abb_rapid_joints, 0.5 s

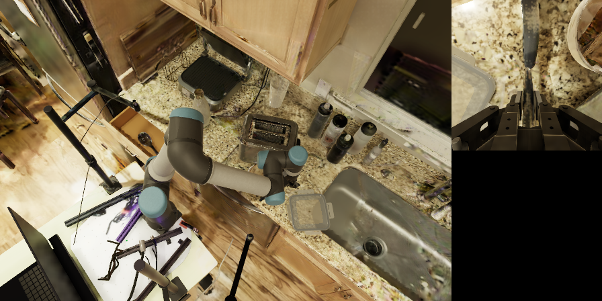R joints -229 -66 102 -126 -90 -213, 489 -357 64, 0 0 -100, 27 96 0, 15. Camera -110 -497 1435, 35 30 -89, 65 -76 0
MoveAbsJ [-229.0,-65.9,102.0,-126.1,-90.0,-213.2], vmax, fine, tool0;
g_MoveTo 15.3;

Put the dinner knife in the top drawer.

MoveAbsJ [-228.9,-68.0,103.6,-126.7,-91.3,-210.3], vmax, fine, tool0;
g_MoveTo 0.0;
